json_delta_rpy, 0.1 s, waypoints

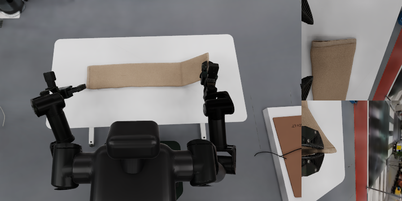R 565 -391 164, 89 -17 -42, -14 -99 8, 9. L 468 337 93, 61 -38 -70, -6 -90 43, 94. Camera -22 -47 1281, 31 -2 -95, -2 -100 1

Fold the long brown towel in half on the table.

{"right": {"position": {"x": 12.2, "y": -19.8, "z": 58.6}, "rotation": {"roll": -3.8, "pitch": -1.9, "yaw": 2.6}, "grip": 0.00}}
